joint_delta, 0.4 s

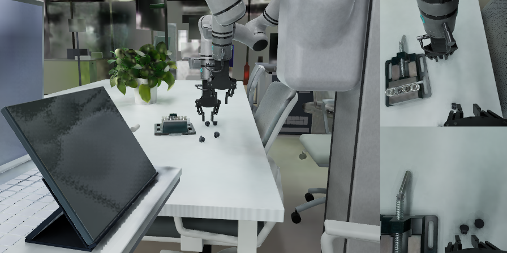R joints 28 96 -106 -95 -135 -102 290, 286 -250 37, 1 0 -100, -97 -24 -1, 26. L joints -73 -113 123 90 119 85 -178, 236 -102 126, 0 -34 -94, -100 0 0, 26. Camera 207 1005 283, 11 -97 -22, -99 -11 0

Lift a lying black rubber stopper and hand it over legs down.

R495503496503496505498499 L499502503499497497497499
